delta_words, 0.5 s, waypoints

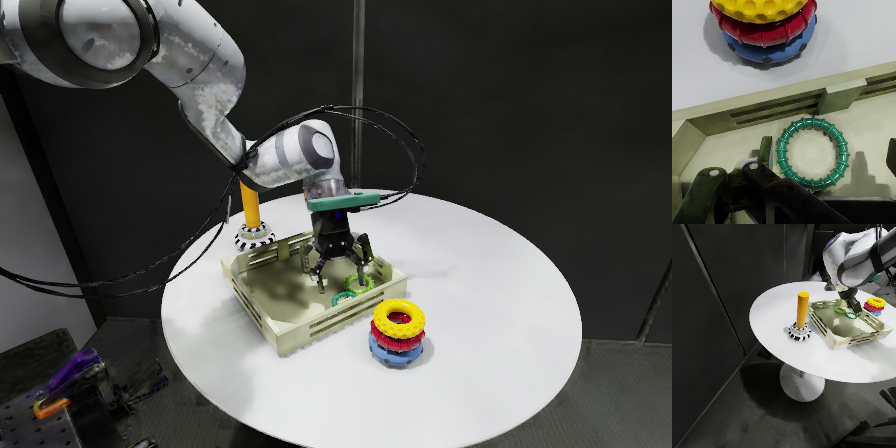R 14 488 616, 19 79 -59, -95 -2 -32, 84. Camera 531, 0 48 88, 100 0 0

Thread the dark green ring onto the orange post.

R right 8 down 23 near 4 tipaway 1 ccw 1 tipright 1 close 1
